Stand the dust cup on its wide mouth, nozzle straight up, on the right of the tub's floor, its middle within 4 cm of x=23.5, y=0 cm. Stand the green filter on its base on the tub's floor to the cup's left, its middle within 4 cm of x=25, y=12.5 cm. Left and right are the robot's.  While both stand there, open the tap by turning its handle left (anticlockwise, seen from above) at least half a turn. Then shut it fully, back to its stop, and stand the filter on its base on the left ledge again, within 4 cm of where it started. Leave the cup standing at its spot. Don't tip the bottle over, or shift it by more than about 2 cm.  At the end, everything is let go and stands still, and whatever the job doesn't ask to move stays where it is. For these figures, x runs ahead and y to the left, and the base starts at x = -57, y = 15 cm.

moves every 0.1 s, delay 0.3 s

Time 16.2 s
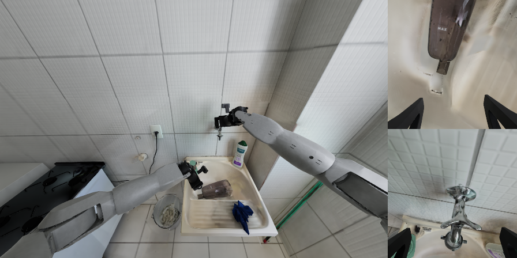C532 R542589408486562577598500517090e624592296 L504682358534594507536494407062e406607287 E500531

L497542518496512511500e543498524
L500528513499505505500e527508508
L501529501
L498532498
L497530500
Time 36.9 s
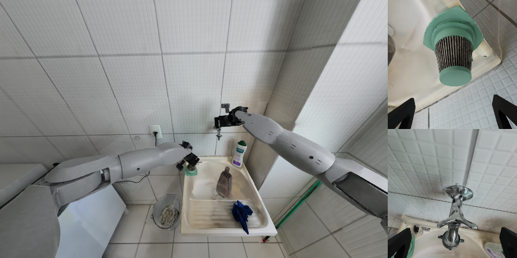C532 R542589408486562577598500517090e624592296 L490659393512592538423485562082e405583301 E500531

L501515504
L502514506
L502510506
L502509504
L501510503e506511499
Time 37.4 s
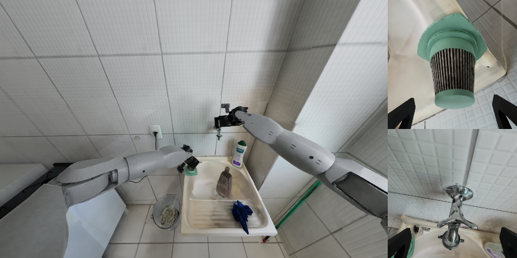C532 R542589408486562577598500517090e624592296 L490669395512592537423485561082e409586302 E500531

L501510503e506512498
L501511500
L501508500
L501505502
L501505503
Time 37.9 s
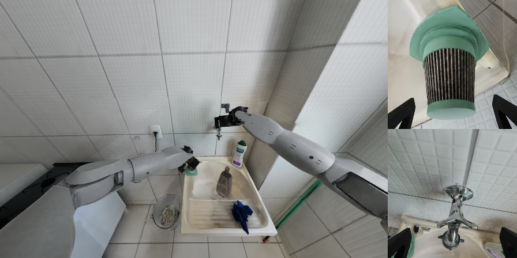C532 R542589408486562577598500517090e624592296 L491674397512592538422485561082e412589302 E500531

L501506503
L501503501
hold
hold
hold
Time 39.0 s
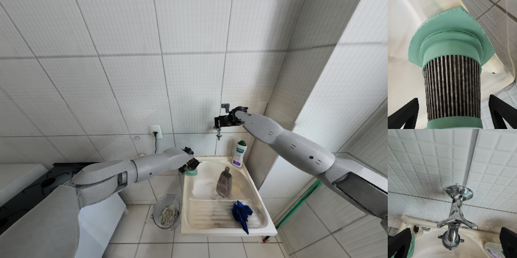C532 R542589408486562577598500517090e624592296 L492676398512592537423485562070e414591303 E500531

L499499500500500500485
L499498500500500500485
L500498500500500500492
L500499500500500500492
L500498501500500500492
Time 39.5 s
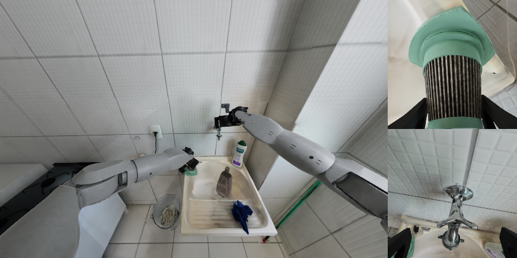C532 R542589408486562577598500517090e624592296 L492676398512592537423485562055e414591303 E500531

L500499500
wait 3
L500495500
L501491499
L505485497
L508481495
L520485493
L531492490
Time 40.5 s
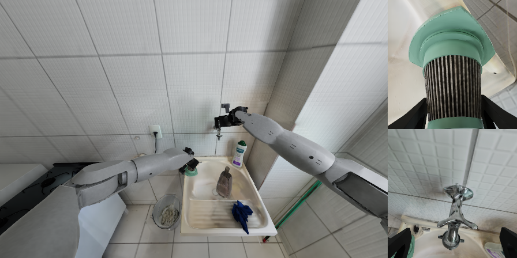C532 R542589408486562577598500517090e624592296 L492676397511592537423484562055e415591303 E500531

L524499490
L531505485
L531508486
L529506488
L532511487499500498490
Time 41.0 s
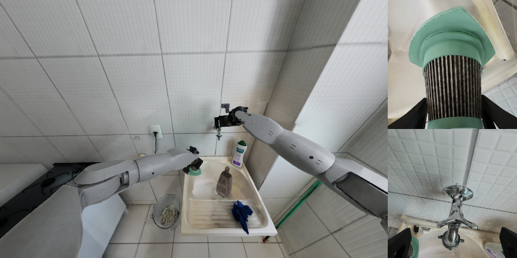C532 R542589408486562577598500517090e624592296 L502672393511592538423484562055e417592304 E500531

L532516487500500497490e517508503
L525514489e514505502
L518521490499501496490
L515526494499500494490
L511530494499499494490
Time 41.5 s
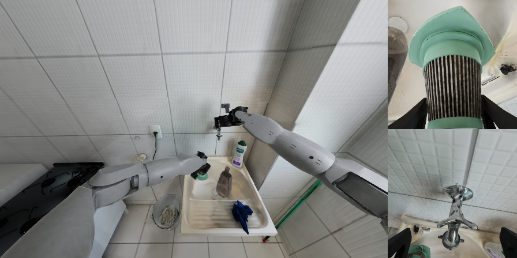C532 R542589408486562577598500517090e624592296 L515679387512592538423485562055e424598304 E500531

L510533492499500495490
L512536491498501495490
L512532492499501496490e514524489
L510531496e516526488
L508536494
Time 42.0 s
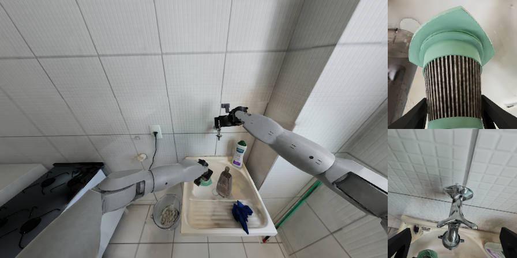C532 R542589408486562577598500517090e624592296 L520694384522591536421494562055e429605302 E500531

L506534493
L507528496
L507524500e517517491
L506520501e517517490
L505515497
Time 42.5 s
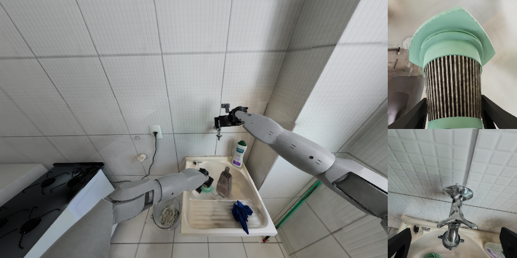C532 R542589408486562577598500517090e624592296 L522712382523591535422495562055e436615298 E500531

L504515495
L504512498
L504509500
L504507501e508508494
L503503500e505508493
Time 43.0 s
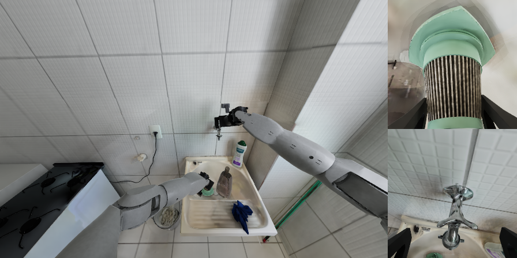C532 R542589408486562577598500517090e624592296 L523720382523591535422496562055e441620295 E500531

L501506497
L500509496
L500509497
L497510497
L497510496
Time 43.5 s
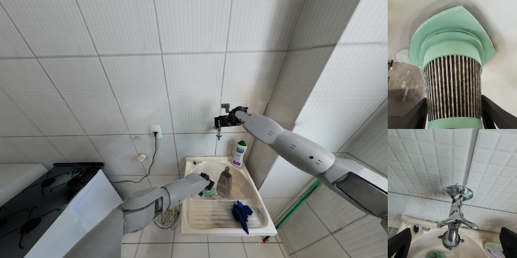C532 R542589408486562577598500517090e624592296 L525721384524590537422496562055e444622294 E500531

L495508497
L494507497
L493507496
L493506496
L493506497
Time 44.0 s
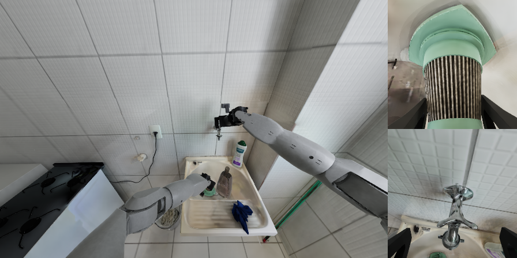C532 R542589408486562577598500517090e624592296 L527722384526590536422497562055e446622294 E500531

L493506496
L493506496
L494505497
L493506497
L493506497
L494505497
L494505497
L494505497
L494506496
L493505497499499501530
L493505497499499501530
L495503498499499500521
L503495502
L507492504
L505492504
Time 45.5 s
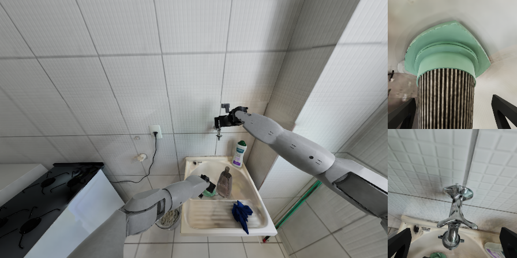C532 R542589408486562577598500517090e624592296 L523726381523591535421496561083e446623293 E500531

L504495502
R500499500500501503500 L501492498
R500499500499503506500 L498488495
R500500499498507510491e506491500 L495479491
R499501498497509513491e507488500 L487473490
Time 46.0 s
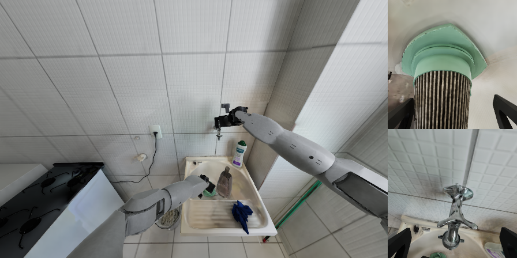C532 R542589408486562577599501517090e624592296 L524724382524590536422496562084e443623293 E500531

R502497499497510514489 L484469490
R503492501498511515494 L485468491
R501495499497511515491e514474501 L489467491
R502493500498510514494e513474501 L491466492
R503490501499510514490 L492464494e475480505
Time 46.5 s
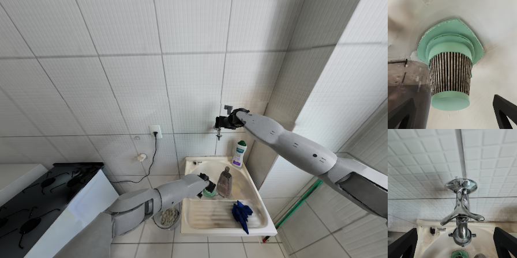C532 R542591408483563576597526501074e626590295 L522711377524590536422496562084e433620292 E500531

R502491500498510514494 L492463496499500499500e476476507
R499499498496510515490e504494499 L491459499
R500501497496510514494 L490460499501500499500
R501498498497510514490 L492462496
R499500497497510514494 L491465494499499499500e479474507
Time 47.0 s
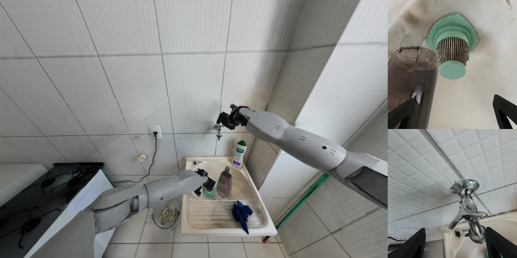C532 R541590407480562576583552480055e630584295 L519692373525590535422498562084e420612294 E500531

R499502498496510515490 L493464494e480469509
R499502497496510515494 L492458499
R499502497496510515490 L493460502502500499500
R497503497496510515494 L493470499
R495506498496508513492 L494486497e491480505
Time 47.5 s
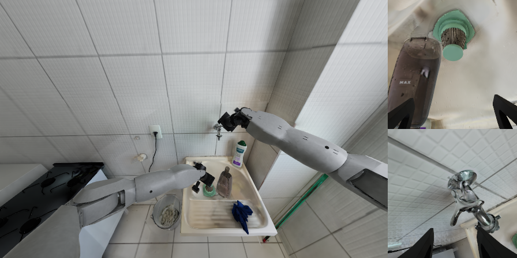C532 R542590407478561576564568464040e630587294 L517676370526590534421500562084e413603295 E500531

R493511498495507511500 L497497497e497476506
R492512502496504506500 L498497502
R493510507497501503500 L500490506
R496506512 L501495501
R497503513e482514503 L501498499
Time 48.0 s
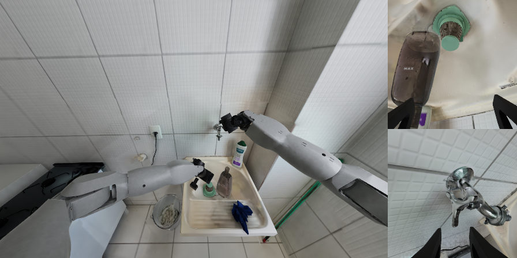C532 R541594406476560576544577453029e626596292 L514671369526590534421499562084e409597297 E500531

R496503508e483516501
R493506505
R492512503
R498509505
R498504506e488509500 Le500494502
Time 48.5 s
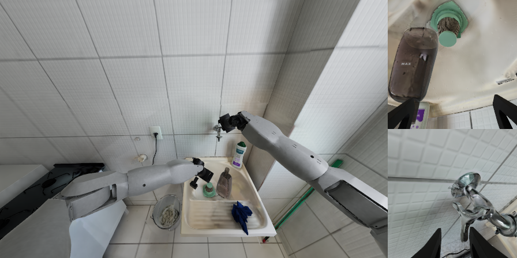C533 R540597411474559577543578454029e621604293 L515672368526590535420499560084e411598293 E500531

R497501504e489509500 Le500493503
R494506502 L500498501
R497505504 L501498501
R499502504
Re495503500
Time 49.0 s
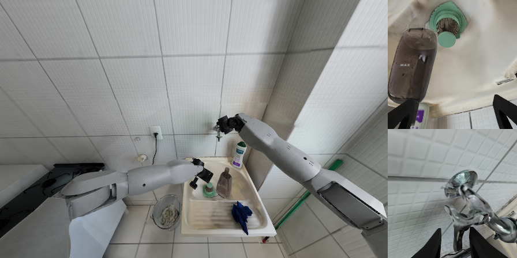C533 R538601412474560576543577453029e618607294 L514673368525590536420498560084e410597293 E500531

Re496503499
R497500499 L500498500
hold
hold
R499498500
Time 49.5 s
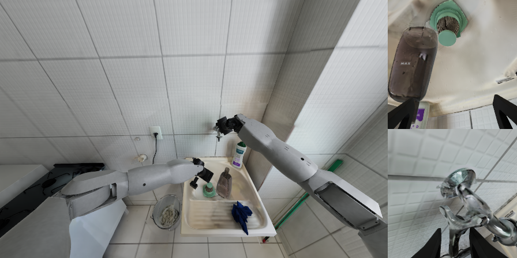C533 R538602413474561575543577453029e617608294 L515672368526590536420499560084e411597294 E500531

R499498500
R500498500
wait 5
R500499500500500500472
R500499500500501500472
R501498502501501500485
R502498502501501500490
R502499502501501500490
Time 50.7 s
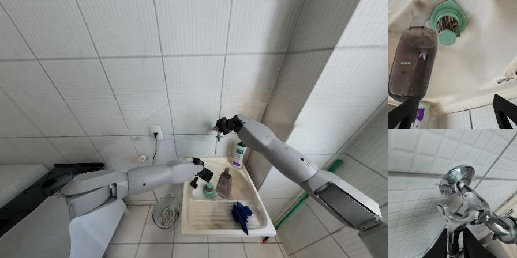C533 R537602412473561575543577453012e616608294 L515672368526590536420499560084e411597294 E500531

R501499501501501500490
R501498502
R501498502
R501497501
R501498501
R500498501
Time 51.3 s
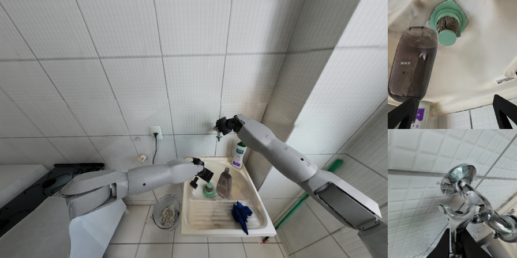C533 R537602413474560575543577453012e617607294 L515672368526590536420499560084e411597294 E500531

R500498501
R501498501
R501498501
R500498501
R500498501
R501497501
R501497501
R501498501
hold
R501499499501494494490
R502499497502489488490
R506498497502486484490
R506498497502486484490
R507498497502486484490
R508497497502486484490
R508496497503487485490
R509496498503487485490
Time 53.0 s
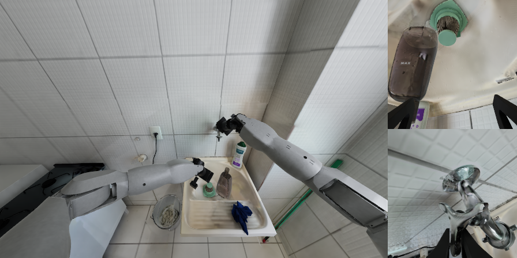C533 R538603411471563573568567469012e621602294 L515672368526590536420499560084e411597294 E500531

R509496499503487484490
R509495499503487484490
R509494500504487485490
R509494500504487486490
R509494501504487485490
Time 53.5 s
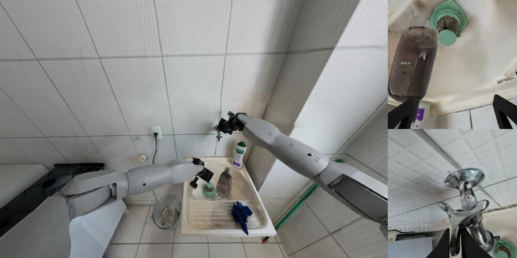C533 R539603410470566569587548493012e626596295 L515672368526590536420499560084e411597294 E500531

R509494501503487485490
R508493502504487486490e511473503
R508494502504487486491e512471503
R508492503504487486491
R509493504505488486491
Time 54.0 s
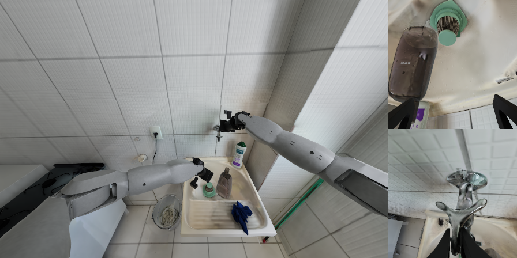C533 R541604410468568566595525520011e629589295 L515672368526590536420499560084e411597294 E500531

R507494503505487487492
R506492504505487488492e508467504
R508492505505488487492e508462504
R508491506505486485492e506461505
R507490507506486485492
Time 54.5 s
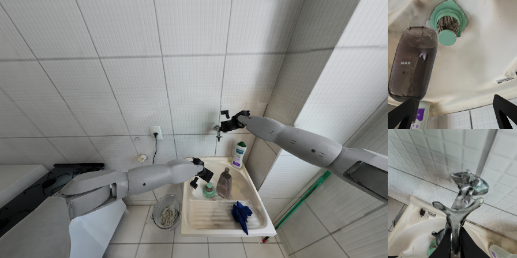C533 R543604410466570563589503545009e633579296 L515672368526590536420499560084e411597294 E500531

R506489507506487486492
R505490507506487487492
R504492507506487487492e499471504
R503492507507487488492e498474504
R502491508507487488492
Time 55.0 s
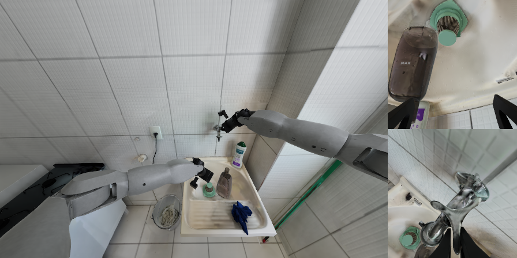C533 R545604411465573558571480568009e635565298 L515672368526590536420499560084e411597294 E500531

R502491508506487488492
R500492508506486488492
R499492508507486488492e494500504
R498492508507485489492e495507504
R498496507506486491492
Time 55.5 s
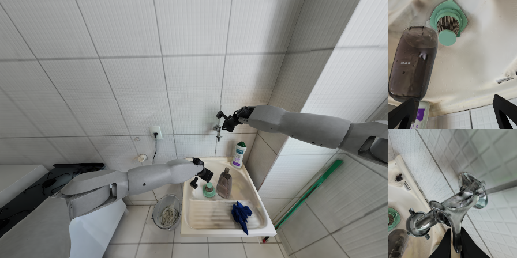C533 R546604413466576555544461581009e634556299 L515672368526590536420499560084e411597294 E500531

R497494508507485490492
R495494508507485489492e493500505
R494494508506485490492e493507505
R495497506505485491492
R493496507506484491492
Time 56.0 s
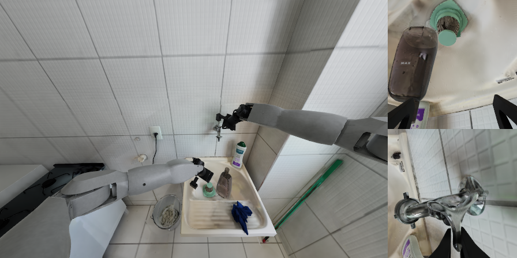C533 R547604415467579552509448585009e632554301 L515672368526590536420499560084e411597294 E500531

R492495506507484491492e492506505
R491494506506484492492e492512505
R492499504505484493492
R490497504506484492492
R490496504506484491492
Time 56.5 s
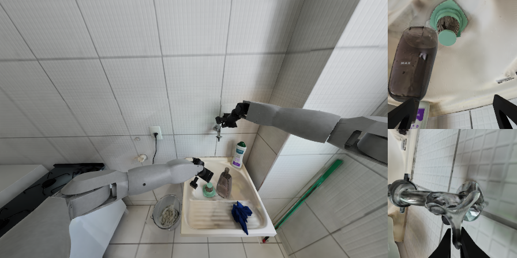C533 R547603417466581548476443578009e629555303 L515672368526590536420499560084e411597294 E500531

R490497502505483492492e492509505
R489496502505482492492e492513504
R490500501504483493492
R490498501504483493492
R490498500505482492492
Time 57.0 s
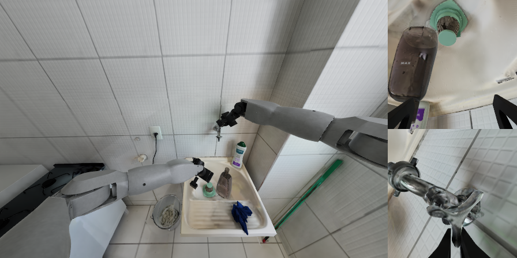C533 R546603419466582546445443561009e626557305 L515672368526590536420499560084e411597294 E500531

R491498499503489496492e495504502
R492499498500496500492e497507501
R494500497
R493499497
R493499497
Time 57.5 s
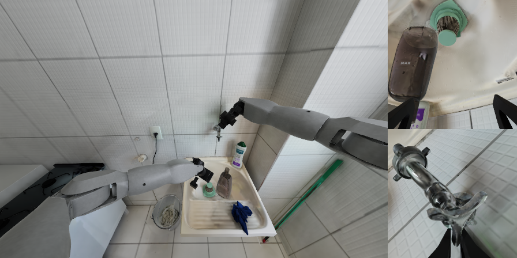C533 R545602420467583544427447545009e624559306 L515672368526590536420499560084e411597294 E500531

R494499498
R494498498
R494498498
R495499498
R495499498
R495498498
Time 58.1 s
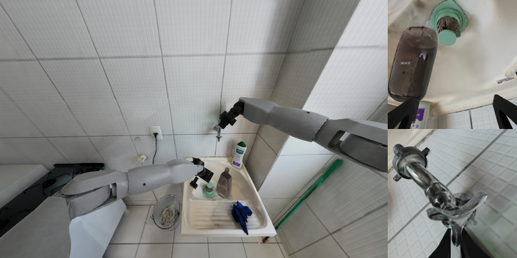C533 R545602420466583544428447545009e624560306 L515672368526590536420499560084e411597294 E500531

R496498499
R496498499
R496498498
R496498499
R496498499
R496498499
R496498499
R500498498498507504492
R503498496497514508492
R505500495496517509492
R505501494495517510492
R505500494495517510492
R505500493495516509492
